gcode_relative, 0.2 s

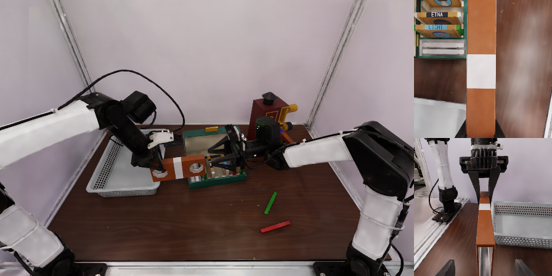R 273 -12 213, -18 98 -7, 98 18 -1, 55. L 245 156 206, 8 -42 -91, -98 -18 0, 21. Camera -176 10 659, 77 0 -63, 0 -100 0

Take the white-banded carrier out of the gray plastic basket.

T1 G91 G1 X1.1 Y17.1 Z1.1 A0.1 B0.2 C-1.3 S54.8
T2 G91 G1 X0.0 Y0.0 Z0.0 A0.0 B0.0 C0.0 S0.0
